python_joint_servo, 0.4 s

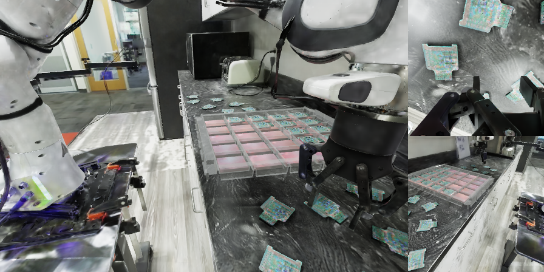R joints 9 46 -48 -91 26 117 104, 571 -340 70, -16 -7 -98, 53 -85 -2, 55. Camera 334 -521 324, 17 88 -45, 98 -21 -3
arm.servo_j([0.165, 0.806, -0.835, -1.583, 0.451, 2.035, 1.807])
arm.gripper.move(0.055)

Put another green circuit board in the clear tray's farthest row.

arm.servo_j([-0.025, 0.958, -0.875, -1.382, 0.570, 1.846, 2.308])
